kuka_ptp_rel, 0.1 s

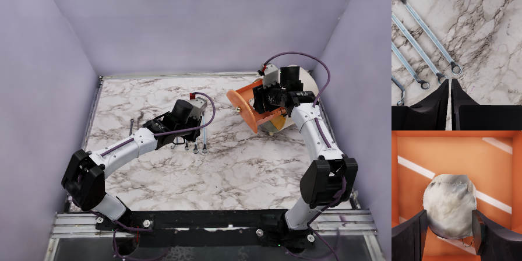R joints 8 97 91 -38 -17 -17, 444 -200 212, 63 39 -67, 53 -84 1, 53. L joints -38 88 66 -18 1 -11, 332 40 153, 59 -47 -65, -51 -84 15, 7. Camera -150 -16 954, 52 7 -85, 9 -100 -3

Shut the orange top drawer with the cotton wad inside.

R: GRIP(47.8)
L: PTP_REL {A1 -2.19, A2 2.38, A3 0.87, A4 5.67, A5 -0.65, A6 1.47}
L: GRIP(6.0)
